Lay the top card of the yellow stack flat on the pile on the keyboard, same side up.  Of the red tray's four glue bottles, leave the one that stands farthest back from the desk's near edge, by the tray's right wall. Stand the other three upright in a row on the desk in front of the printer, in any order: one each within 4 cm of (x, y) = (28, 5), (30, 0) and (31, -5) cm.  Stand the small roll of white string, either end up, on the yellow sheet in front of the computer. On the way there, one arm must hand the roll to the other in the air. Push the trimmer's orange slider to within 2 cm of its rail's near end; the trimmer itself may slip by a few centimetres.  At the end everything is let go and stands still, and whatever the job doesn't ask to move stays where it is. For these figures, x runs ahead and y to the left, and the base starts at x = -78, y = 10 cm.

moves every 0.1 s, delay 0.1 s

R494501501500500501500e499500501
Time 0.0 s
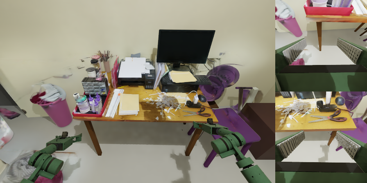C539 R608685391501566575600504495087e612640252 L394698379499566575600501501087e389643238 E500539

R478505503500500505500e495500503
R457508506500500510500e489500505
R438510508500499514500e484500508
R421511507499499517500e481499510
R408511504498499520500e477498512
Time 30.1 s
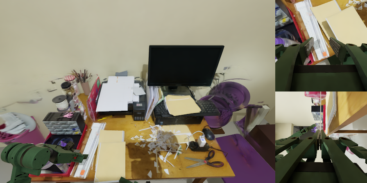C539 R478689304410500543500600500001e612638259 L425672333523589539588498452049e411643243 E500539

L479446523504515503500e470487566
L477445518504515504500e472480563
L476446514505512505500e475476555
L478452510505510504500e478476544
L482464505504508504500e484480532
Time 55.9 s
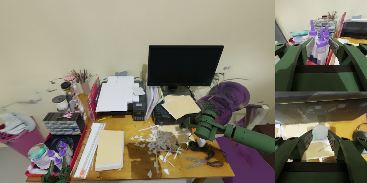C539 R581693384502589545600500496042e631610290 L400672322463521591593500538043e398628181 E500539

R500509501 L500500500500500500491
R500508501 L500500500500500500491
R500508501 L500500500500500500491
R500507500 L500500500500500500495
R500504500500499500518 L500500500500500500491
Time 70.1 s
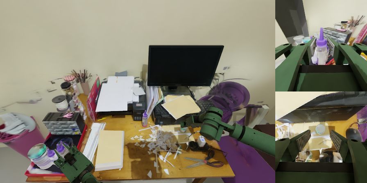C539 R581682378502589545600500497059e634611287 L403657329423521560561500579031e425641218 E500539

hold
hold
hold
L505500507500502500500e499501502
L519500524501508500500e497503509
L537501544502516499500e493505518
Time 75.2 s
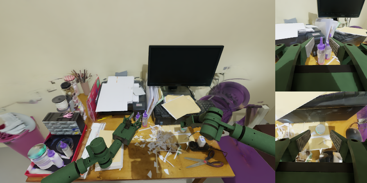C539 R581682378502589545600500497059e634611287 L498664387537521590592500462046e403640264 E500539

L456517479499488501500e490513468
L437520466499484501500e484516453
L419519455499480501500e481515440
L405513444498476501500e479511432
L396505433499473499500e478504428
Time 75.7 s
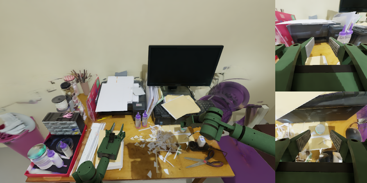C539 R581682378502589545600500497059e634611287 L464671371508522597600502491046e396645244 E500539

L393497426500473499500e477497427
L395491423500473499500e478490431
L403486425501475499500e481485439
L417484433501478500500e483483449
L439486448500483500500e488485464
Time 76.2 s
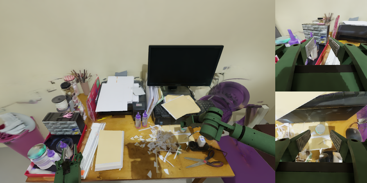C539 R581682378501589545600500497059e634611287 L402664328455521587589500546046e385641208 E500539

L466492469500491499500e492490479
L488497489e496496492
L499500498
hold
hold
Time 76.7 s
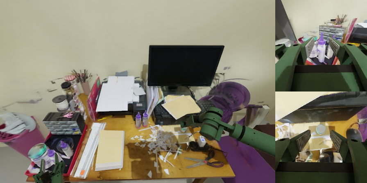C539 R581682378502589545600500497059e634611287 L394662320448521583585500553046e382638200 E500539

hold
L497503504
L495505508
L495505509
L495505509e504501500
L495504509e505501499
L494506508
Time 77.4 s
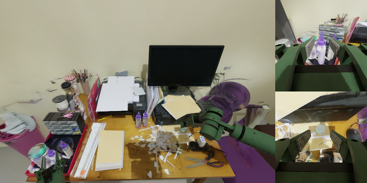C539 R581682378502589545600500497059e634611287 L391665325448521583585500553046e382639202 E500539

L495505509
L495505510
L495505509500500500496
L496504508
L498502505500500500495
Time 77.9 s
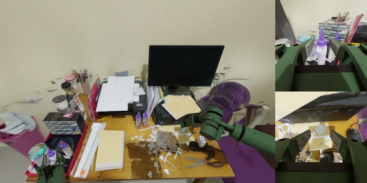C539 R581682378502589545600500497059e634611287 L389668329448521583585500553043e381639204 E500539

L499500501500500500491
L500500500500500500491
L500500500500500500491
L500500500500500500491
L500500500500500500495
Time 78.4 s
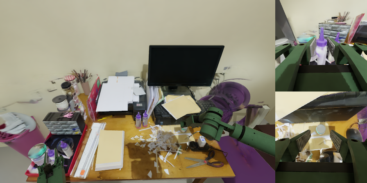C539 R581682378502589545600500497059e634611287 L388668330448521583585500553032e381640205 E500539

L500500500500500500491
L500500500500500500495
L500500500500500500495
L500496500500500500495
L500492500500500500505
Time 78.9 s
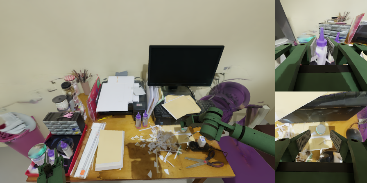C539 R581682378502589545600500497059e634611287 L388667330448521583585500553031e381640205 E500539

L500490500
L500489500
L500489500
L500489500
L501490499
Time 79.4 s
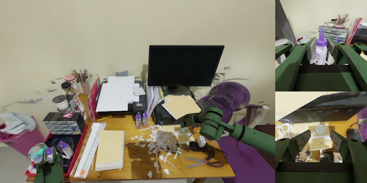C539 R581682378502589545600500497059e634611287 L388661330448521583585500553031e381640204 E500539

L502490498
L504490498
L505491497
L506492496
L506492496
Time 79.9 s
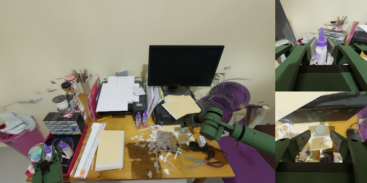C539 R581682378502589545600500497059e634611287 L391656328448521583585500553031e383639203 E500539

L506492496
L506492496e513498489
L507492496e515497488
L506492495
L506492495
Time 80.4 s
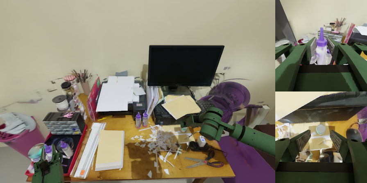C539 R581682378502589545600500497059e634611287 L394651326448521583585500553031e389639199 E500539

L506492495
L507492496e515496488
L507492496e518495486
L502496497
hold
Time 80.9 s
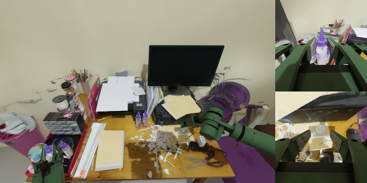C539 R581682378502589545600500497059e634611287 L397647324448521583585500553031e394638196 E500539

hold
hold
L507501505501502500500e500502503
L527504519501507500500e500507513
L551506535502514500500e500512527
L572507547503520500500e499515538
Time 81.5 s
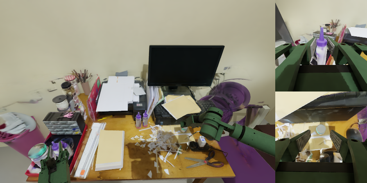C539 R581682378502589545600500497059e634611287 L410649332459520589591499542031e394640203 E500539

L587510554503523499500e500516549
L594512556503525500500e500514558
L595513554503526501500e499510564
L590514552501525502500e499504568
L579514549500523502500e500498568
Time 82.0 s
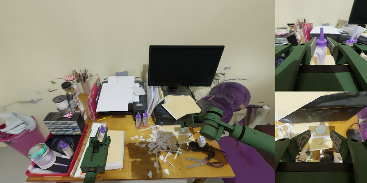C539 R581682378502589545600500497059e634611287 L462658361506517598600499494031e395645233 E500539

L566511547500520502500e499492566
L551508544499517501500e499488561
L538504539498513501500e499485553
L526501534498509501500e500485544
L517498526499507500500e500487531
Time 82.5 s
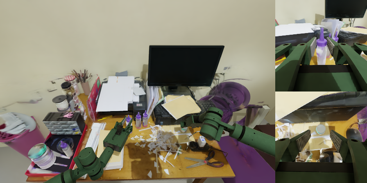C539 R581682378502589545600500497059e634611287 L489663383535521591593500464031e395641262 E500539

L508497515500504500500e499492517
L502499506e500497506
hold
hold
hold
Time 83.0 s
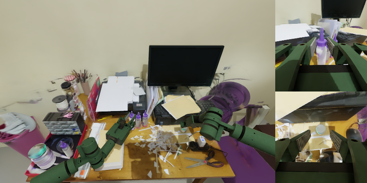C539 R581682378502589545600500497059e634611287 L491662387538521590592500461031e395638268 E500539

hold
L500505500
L500510500
L500511499
L500511499e508505488
L500509500e509505488
L500508500
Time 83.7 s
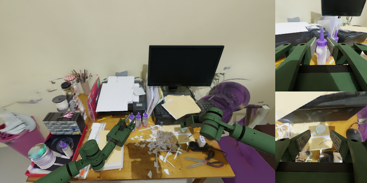C539 R581682378502589545600500497059e634611287 L491667387538521590592500461031e397640265 E500539

L500505500500500500517
L500502499500500499517
L500500499500500499513
hold
hold
